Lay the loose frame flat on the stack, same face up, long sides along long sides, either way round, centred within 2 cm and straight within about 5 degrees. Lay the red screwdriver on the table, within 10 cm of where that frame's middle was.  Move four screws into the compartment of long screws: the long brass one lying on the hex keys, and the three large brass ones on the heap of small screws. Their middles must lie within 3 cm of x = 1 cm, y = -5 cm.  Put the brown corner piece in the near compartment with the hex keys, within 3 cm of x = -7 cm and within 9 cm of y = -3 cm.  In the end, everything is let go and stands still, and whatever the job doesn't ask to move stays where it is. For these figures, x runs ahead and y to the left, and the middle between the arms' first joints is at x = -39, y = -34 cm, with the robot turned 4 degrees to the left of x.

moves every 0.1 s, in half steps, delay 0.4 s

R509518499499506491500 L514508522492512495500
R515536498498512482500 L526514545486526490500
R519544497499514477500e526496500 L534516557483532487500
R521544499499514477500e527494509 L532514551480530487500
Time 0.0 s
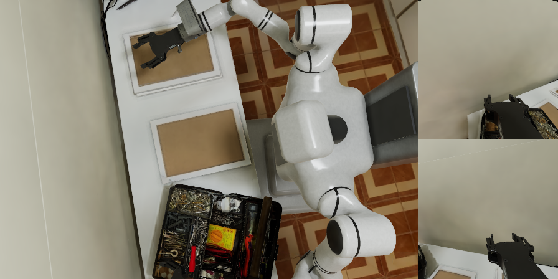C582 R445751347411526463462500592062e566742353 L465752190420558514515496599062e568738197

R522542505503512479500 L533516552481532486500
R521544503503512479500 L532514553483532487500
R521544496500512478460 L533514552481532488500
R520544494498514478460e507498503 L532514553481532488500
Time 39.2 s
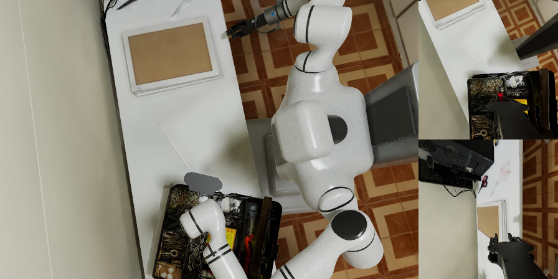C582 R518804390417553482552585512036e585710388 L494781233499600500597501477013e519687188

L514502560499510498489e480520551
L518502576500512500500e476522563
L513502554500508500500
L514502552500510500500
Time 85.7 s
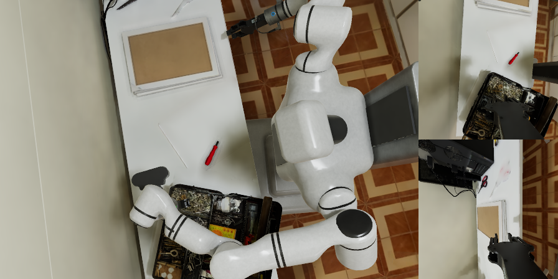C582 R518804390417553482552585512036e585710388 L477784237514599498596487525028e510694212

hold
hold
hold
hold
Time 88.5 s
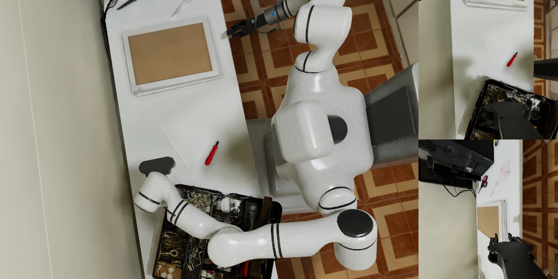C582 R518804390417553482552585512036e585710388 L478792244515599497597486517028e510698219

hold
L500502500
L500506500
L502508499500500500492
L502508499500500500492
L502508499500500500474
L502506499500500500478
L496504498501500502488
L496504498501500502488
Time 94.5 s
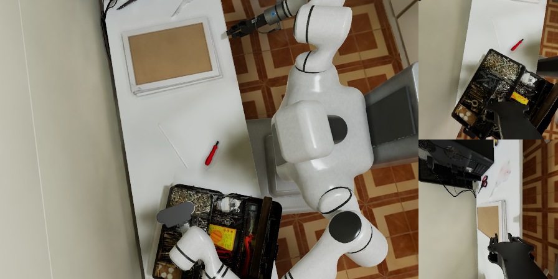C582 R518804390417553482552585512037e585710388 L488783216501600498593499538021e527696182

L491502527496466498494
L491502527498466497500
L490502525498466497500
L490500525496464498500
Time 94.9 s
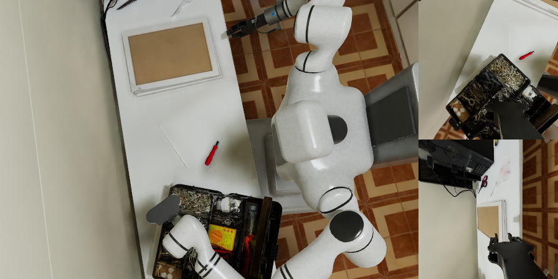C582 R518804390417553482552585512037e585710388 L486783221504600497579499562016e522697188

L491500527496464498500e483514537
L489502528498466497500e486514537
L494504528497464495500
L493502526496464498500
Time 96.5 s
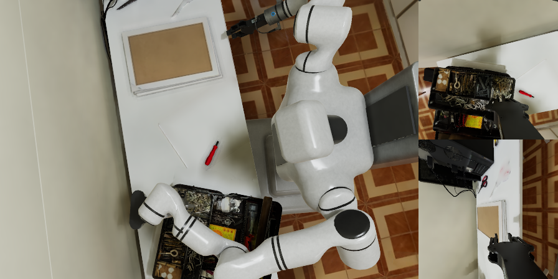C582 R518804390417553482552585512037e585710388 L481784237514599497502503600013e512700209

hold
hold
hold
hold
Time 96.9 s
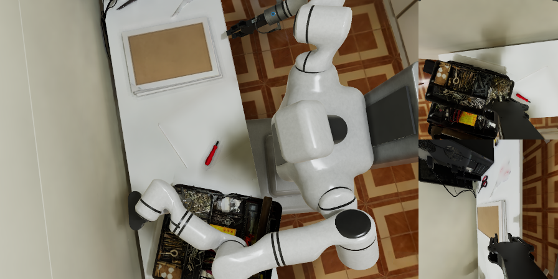C582 R518804390417553482552585512037e585710388 L480784239515599497491504600013e511699212

L494504499500498500500
L492510498500496500500
L492510498
L493510500500498500500
L490510499498496501500
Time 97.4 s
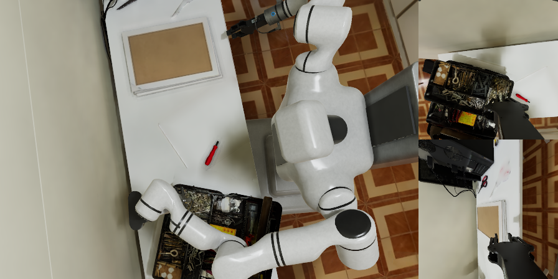C582 R518804390417553482552585512037e585710388 L479784239514599498490504599013e511699212

L493508500
L494510499499498498500
L493512497
L494510499498496501500
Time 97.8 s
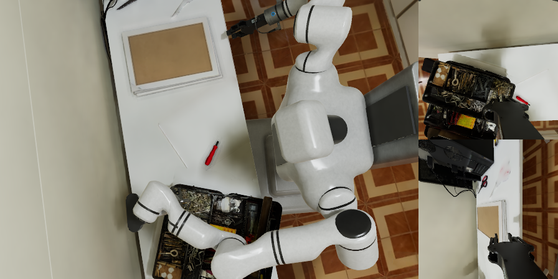C582 R518804390417553482552585512037e585710388 L478786239514599498488504599013e511699214

L498510501
L502514499
L503514498
L503514498
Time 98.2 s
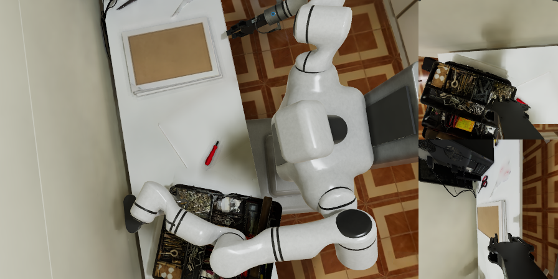C582 R518804390417553482552585512037e585710388 L476788239514599498485504599013e511699216

L503514498
L503514498
L503514498
L504512500
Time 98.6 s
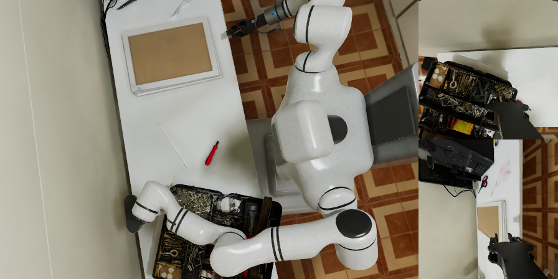C582 R518804390417553482552585512037e585710388 L476790239514599498484504599013e511700216

L504512500
L503512498
L503512498
L500500500
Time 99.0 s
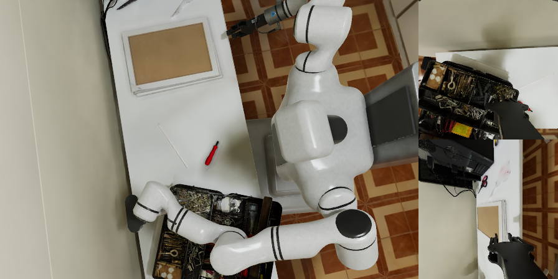C582 R518804390417553482552585512037e585710388 L476792239514599498484504599013e511701217

hold
hold
hold
hold
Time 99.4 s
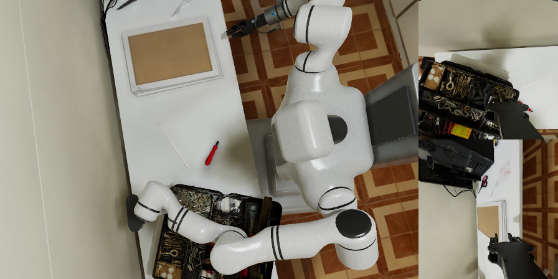C582 R518804390417553482552585512037e585710388 L476793239514599498485504599011e511702217

L503502501
L503504501
L503504501
L503506501
L503506501500500500490
L503506501500500500490
L502504496
L502502496
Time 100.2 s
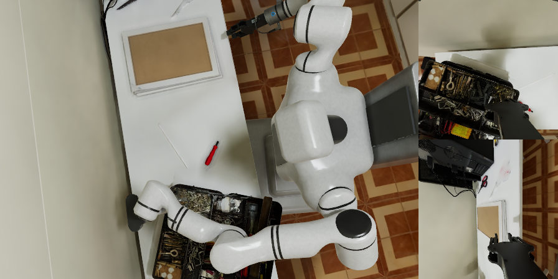C582 R518804390417553482552585512037e585710388 L476793239514599497485505599011e511702218

L502502496
L502502496
L502502496
L502502496
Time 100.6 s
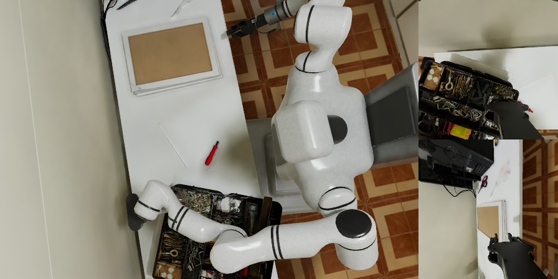C582 R518804390417553482552585512037e585710388 L476793239513599498485504599004e511702217

L502502496
L502502496
L502502496
L502502496
L502502496
L502502496
L498478497
L496454498
L486452474503506505497
L485464446505514508497
L492480446502508506497
L493492448502510506497
L490498440503516508497
L491500423503514508497
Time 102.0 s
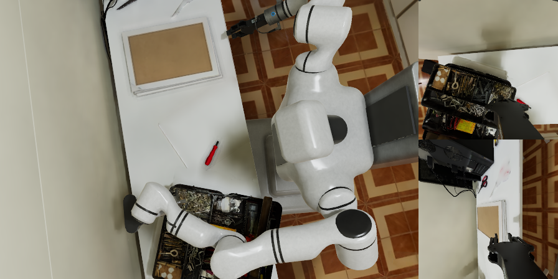C582 R518804390417553482552585512037e585710388 L475787236512599498489503599004e511699213

L489498424503514508497
L491498434503512508497
L493498448503508508497
L495498458502508506497
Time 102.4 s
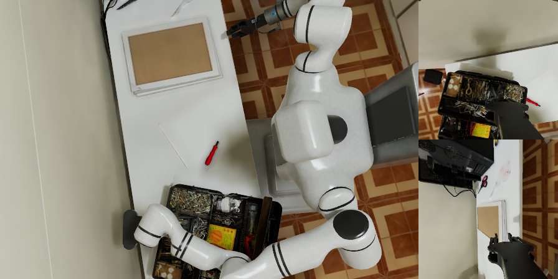C582 R518804390417553482552585512037e585710388 L473785224507600498500502600004e514699202

L495498465502506503497
L496506479502502503497
L497514488
L500516493501502502497
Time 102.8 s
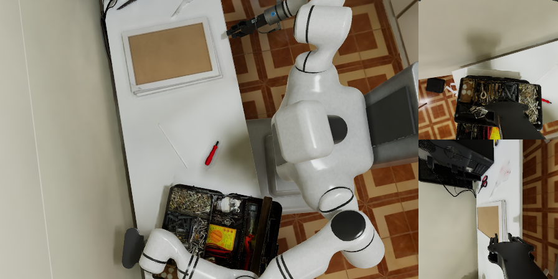C582 R518804390417553482552585512037e585710388 L472785212502600499509501600004e519699193

L498514494
L500514493
L498514494
L501514494500502500497
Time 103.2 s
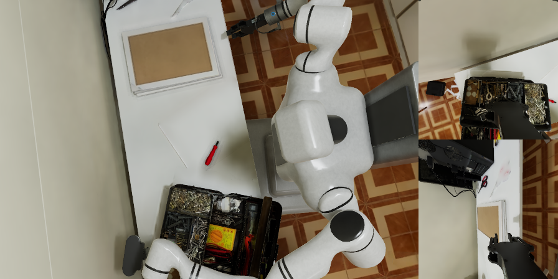C582 R518804390417553482552585512037e585710388 L471787208500600500512500599004e521699191

L501508497
L501504497
hold
hold
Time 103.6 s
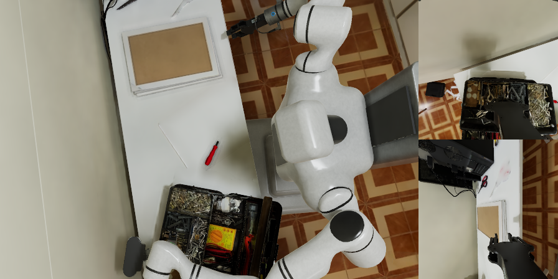C582 R518804390417553482552585512037e585710388 L471789207500600500513500599004e521701191

hold
L500500500500500500514
L500500500500500500508
L500500500500500500505
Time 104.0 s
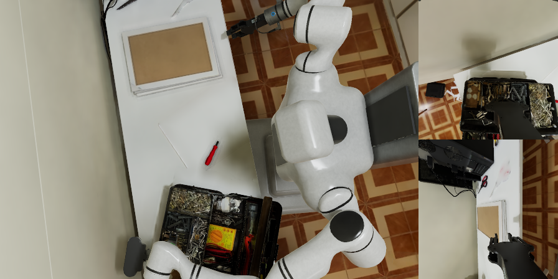C582 R518804390417553482552585512037e585710388 L471790207500600500513500599004e521701191

hold
hold
hold
L500480500
L500460500
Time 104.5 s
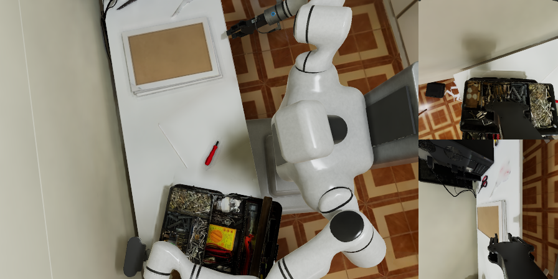C582 R518804390417553482552585512037e585710388 L471790207500600500513500599012e521701191

L515450502
L533452503
L555464501500500500525
L558474498501500502525
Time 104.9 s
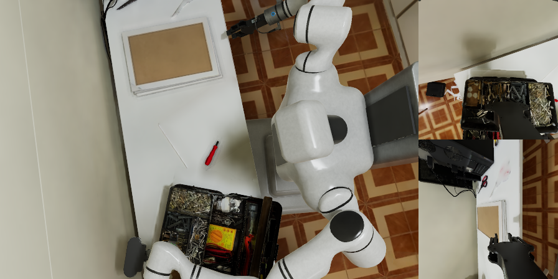C582 R518804390417553482552585512037e585710388 L472788207501600500513500599012e522700190

L556484498500502500517
L531490497
L524492501
L525490503
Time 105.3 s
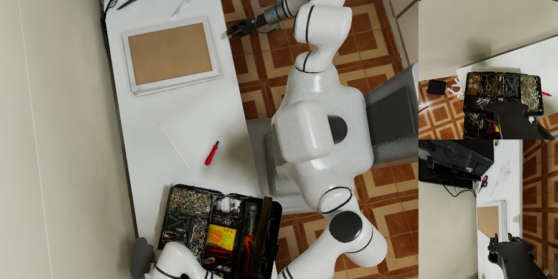C582 R518804390417553482552585512037e585710388 L479780208500600501513499599027e526698184

L527490502
L521492499
L516494499
L514494500
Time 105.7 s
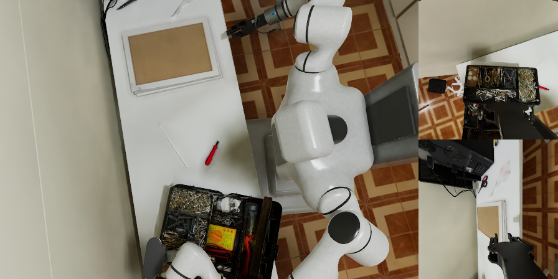C582 R518804390417553482552585512037e585710388 L487778208500600500513500599036e530698179

L515494502
L514494500
L514494500
L507496500
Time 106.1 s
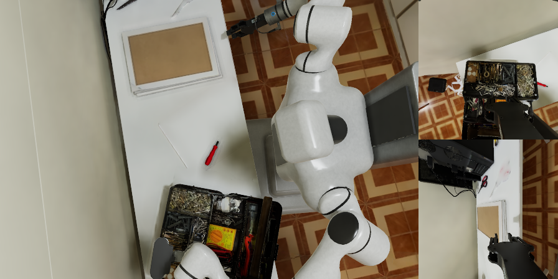C582 R518804390417553482552585512037e585710388 L491777208500600500513500599036e533697177

L503498501e504508500
hold
hold
hold
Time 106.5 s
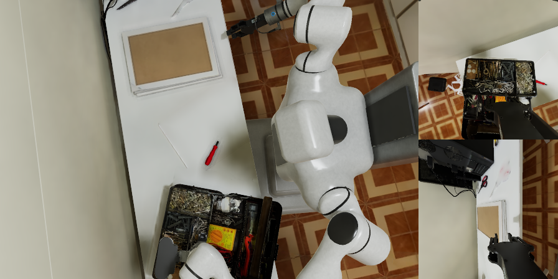C582 R518804390417553482552585512037e585710388 L493776208500600500513500599036e535697176

hold
hold
hold
hold
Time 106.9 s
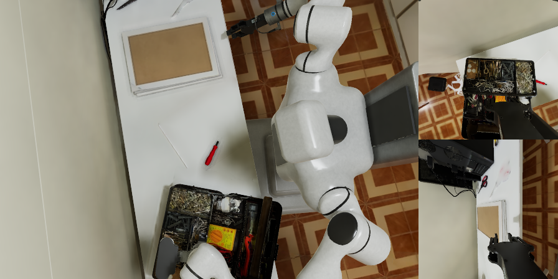C582 R518804390417553482552585512037e585710388 L494776208500600500513500599036e535698176

hold
hold
hold
hold
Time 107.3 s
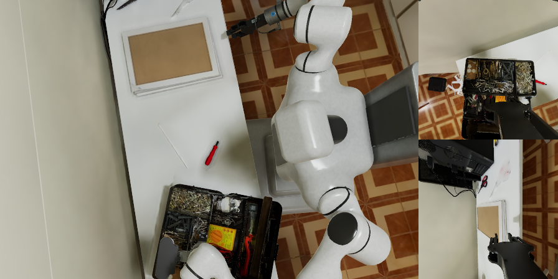C582 R518804390417553482552585512037e585710388 L494776208500600500513500599036e535698176

hold
hold
hold
hold
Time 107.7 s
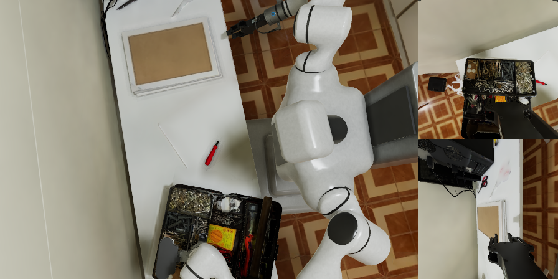C582 R518804390417553482552585512037e585710388 L494776208500600500513500599036e535698176

done
